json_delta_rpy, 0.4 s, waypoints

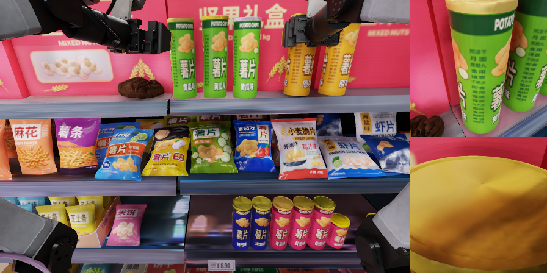R 417 -250 425, 97 -5 -22, -5 -100 1, 68. L 328 139 426, 85 -49 -21, -50 -87 0, 92. Camera -238 -4 427, 92 4 -40, 3 -100 -3

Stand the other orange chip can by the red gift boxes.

{"right": {"position": {"x": 0.3, "y": 7.7, "z": -4.2}, "rotation": {"roll": 0.1, "pitch": -0.6, "yaw": 3.3}, "grip": 0.65}, "left": {"position": {"x": 0.0, "y": 0.0, "z": 0.1}, "grip": 1.00}}
